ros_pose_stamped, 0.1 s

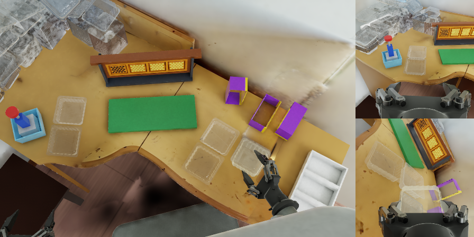R 308 -269 81, 89 14 -43, 44 -46 77, 85. L 291 332 220, 78 -22 -58, -25 -97 2, 89. Camera 115 8 1083, 36 -9 -93, -25 -97 0
right_pose: {position: {x: 0.3084, y: -0.2688, z: 0.0814}, orientation: {x: 0.703, y: 0.470, z: 0.485, w: 0.224}}
right_gripper: {position: 0.0847}
left_pose: {position: {x: 0.2914, y: 0.3319, z: 0.2198}, orientation: {x: 0.883, y: -0.109, z: 0.451, w: 0.069}}
left_gripper: {position: 0.0894}

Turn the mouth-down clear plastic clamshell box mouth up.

right_pose: {position: {x: 0.3105, y: -0.2684, z: 0.0822}, orientation: {x: 0.703, y: 0.468, z: 0.486, w: 0.223}}
right_gripper: {position: 0.0823}
